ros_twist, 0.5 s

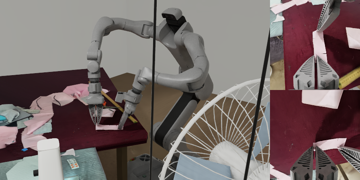R 537 -43 41, 11 23 -97, -85 53 3, 8. L 430 49 22, 33 -21 -92, -54 -84 0, 8. Base. Camera 1245 1400 828, -53 -78 -34, -83 56 0

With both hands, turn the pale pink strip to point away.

right_twist: {linear: {x: 0.026, y: 0.011, z: -0.001}, angular: {x: -0.01, y: -0.03, z: 0.29}}
right_gripper: {position: 0.003}
left_twist: {linear: {x: 0.010, y: -0.012, z: 0.015}, angular: {x: -0.01, y: -0.04, z: 0.32}}
left_gripper: {position: 0.002}
cmd_vel: {linear: {x: 0.000, y: 0.000}, angular: {z: 0.000}}
